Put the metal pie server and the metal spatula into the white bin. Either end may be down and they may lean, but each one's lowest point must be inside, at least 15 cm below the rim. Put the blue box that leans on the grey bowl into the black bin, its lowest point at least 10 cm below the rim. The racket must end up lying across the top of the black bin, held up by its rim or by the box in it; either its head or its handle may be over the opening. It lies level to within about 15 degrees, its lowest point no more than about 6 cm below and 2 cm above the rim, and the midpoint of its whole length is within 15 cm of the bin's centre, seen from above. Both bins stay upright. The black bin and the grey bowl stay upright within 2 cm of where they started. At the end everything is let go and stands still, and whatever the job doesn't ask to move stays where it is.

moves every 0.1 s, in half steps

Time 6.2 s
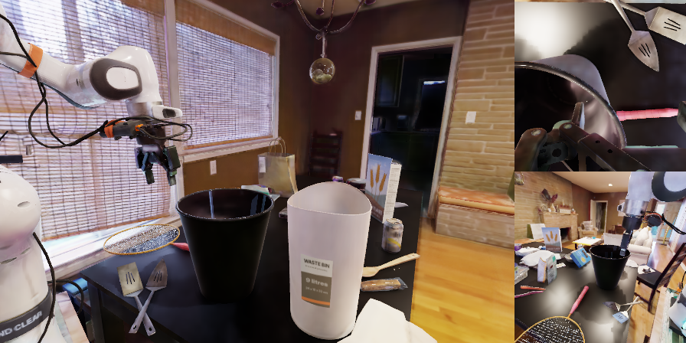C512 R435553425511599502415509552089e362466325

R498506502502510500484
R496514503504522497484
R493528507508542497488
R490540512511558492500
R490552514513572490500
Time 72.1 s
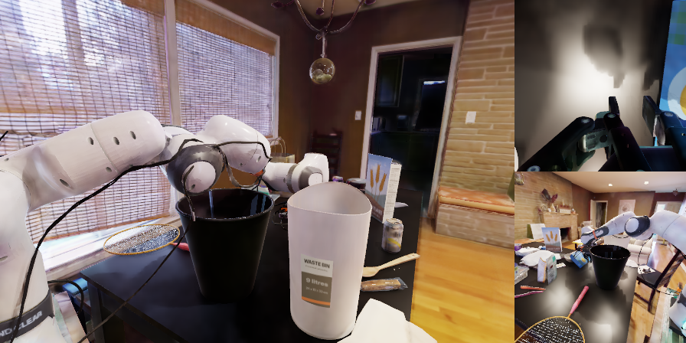C512 R551624461500599490551509586030e459526396

R499494494
R499500496
hold
hold
hold
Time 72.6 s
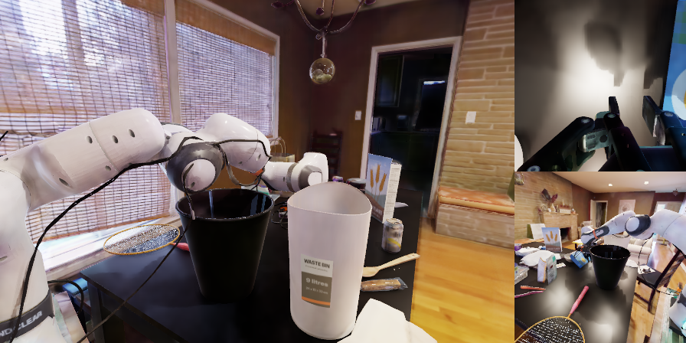C512 R550623461500599488551510586030e459525396

hold
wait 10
Re483496525
Re469494547
R501498504
R499494510
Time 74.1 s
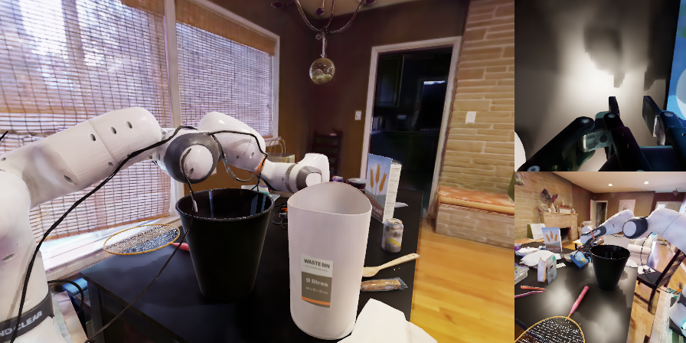C512 R551624460501599488552510585030e456524400

R498496510
hold
R503502493
R503502493
hold
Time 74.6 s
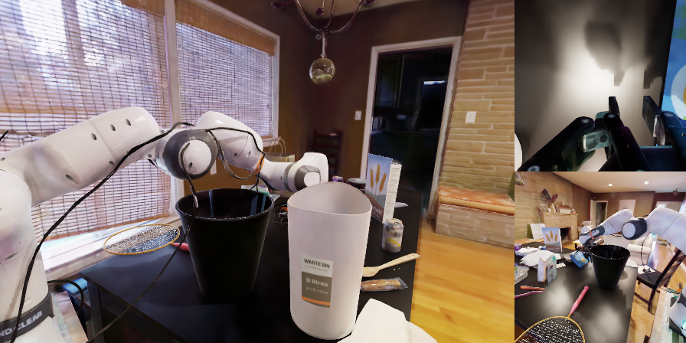C512 R551623460501599488551510586030e455524401

R494500503
R495500505
R495498505
R495498505
R496498503
R496498503
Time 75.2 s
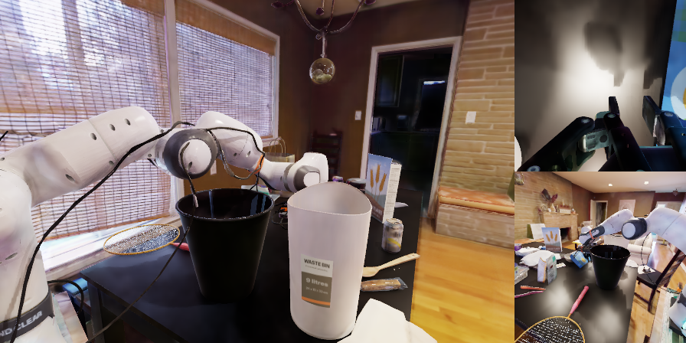C512 R551623461501599488551509586030e455524401

hold
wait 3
R503506504
R505510507504500501500
R507516509506500501500
R510520513508500501500
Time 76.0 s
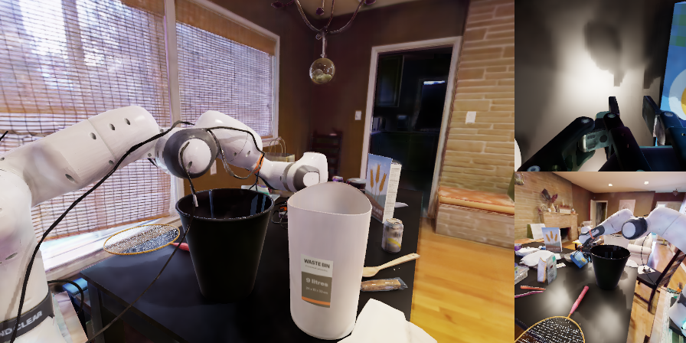C512 R550623462501599489551509586030e455523401

R514520514508500501500
R516522514508500501500
R518520513510500501500
R521518517510500499500
R523518517510500499500
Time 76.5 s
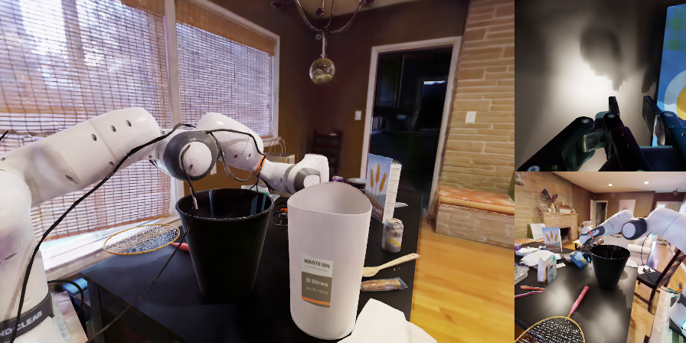C512 R550625463500600493551506586030e456524401

R523516517510498499500
R523516517510498499500
R523518517510498499500
R522518515510500499500
R522518515510500497500
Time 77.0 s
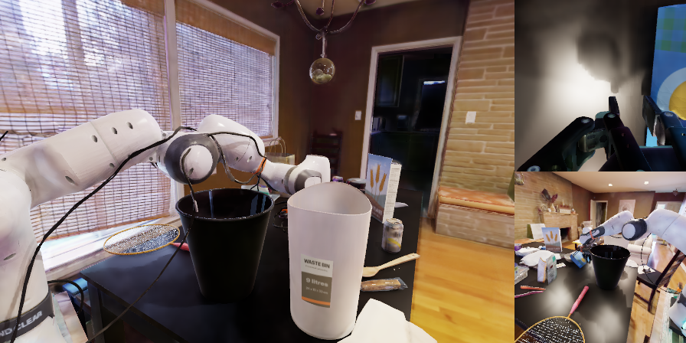C512 R551625465500600496551503586030e456526400

R520516513508500497500
R520516511506500497500
R516516510
R516516510
R516516510
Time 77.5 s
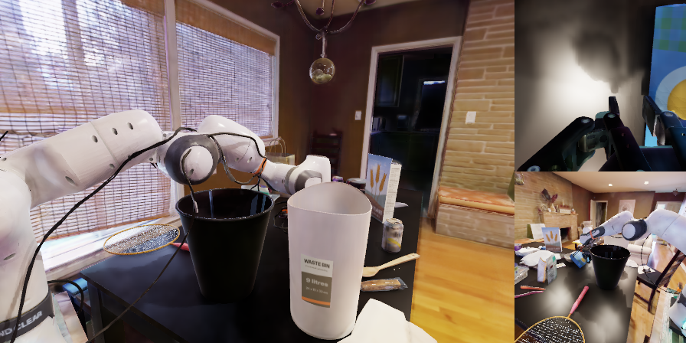C512 R552626465500600498551502586030e456526400

R516516510
R513514506
R513514504
R511514504
R510514502
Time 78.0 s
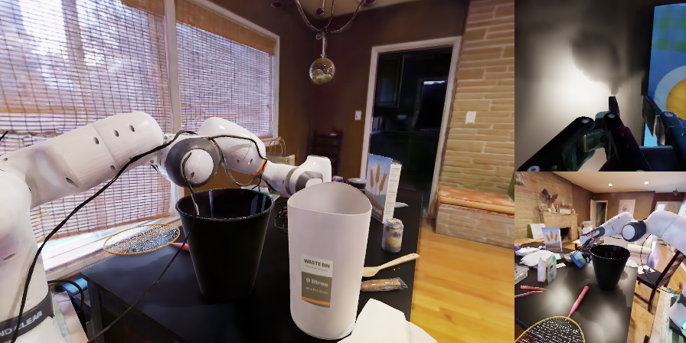C512 R553626466501600499551501586030e457527400

R509512503
R509512503
R509512503
R509514505504500499500
R509514507
R511516508506498499500
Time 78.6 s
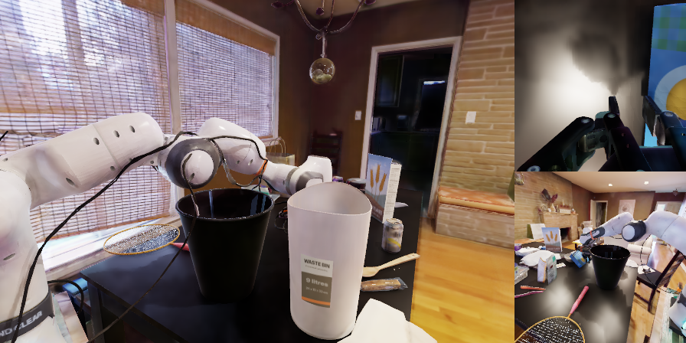C512 R553626466500600499551500586030e457528400

R512516510508498497500
R512518512508500497500
R512518514508500497500
R512518512508500497500
R512518514508500497500
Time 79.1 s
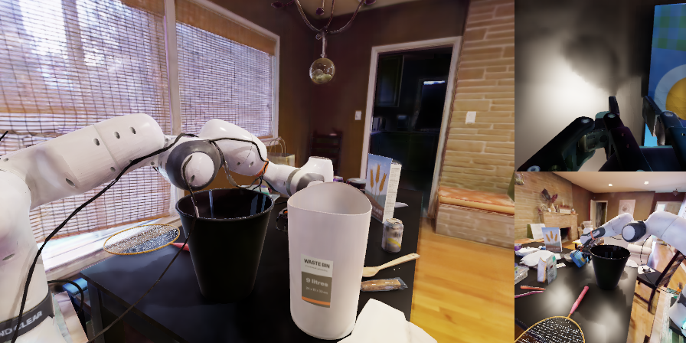C512 R554627467501600502551497586030e457529399

R510516515510500497500
R510514515510500497500
R510510515508498497500
R508506513508498499500
R508500511
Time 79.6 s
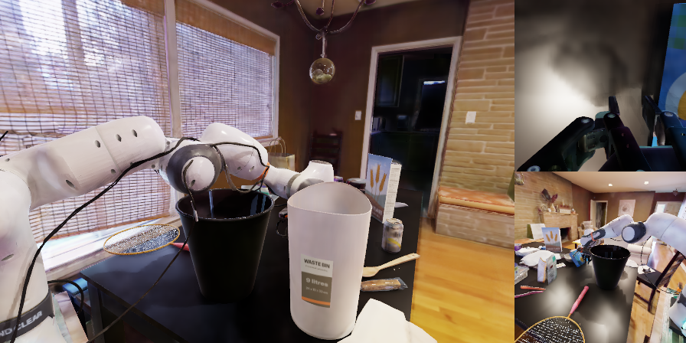C512 R555630469502600506551494586030e458530399

R507496509
R507492507
R507490509
R507490507
R507490507
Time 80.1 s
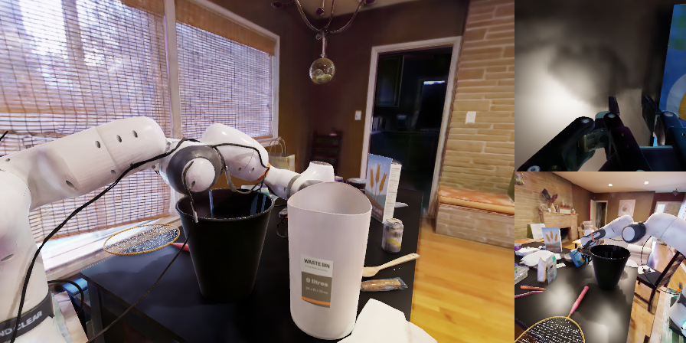C512 R555630469502600508550492586030e458530399

R507492505
R505492503
R504496501
hold
hold
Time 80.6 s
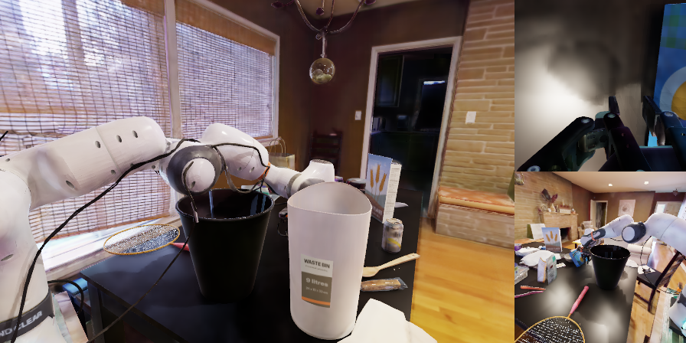C512 R556628470503600509550491586030e458531399

R500504498
R497504496
R497502496
R497502496
R497502496
R498502498
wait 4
R498502500
R500502502502500500500
R503502506
